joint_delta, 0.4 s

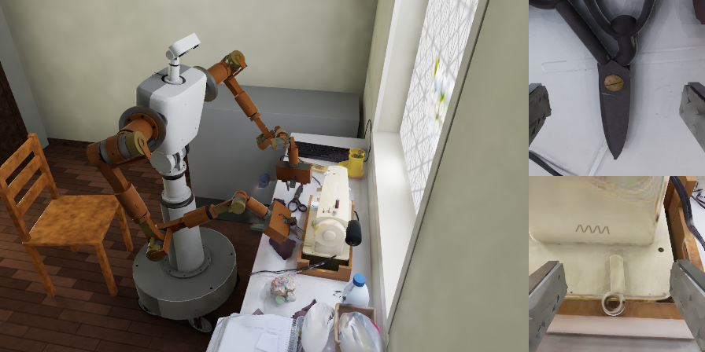R joints 122 -102 -94 -97 -11 61 12, 541 -146 120, 80 15 -58, 18 -98 -1, 45. L joints 37 92 -46 -89 -28 118 20, 421 207 73, 4 17 -98, -100 -6 -5, 57. Camera 791 -1241 1163, -28 78 -56, 94 34 0

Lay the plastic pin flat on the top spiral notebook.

R507506499517509490499481 L508495502507506485503491
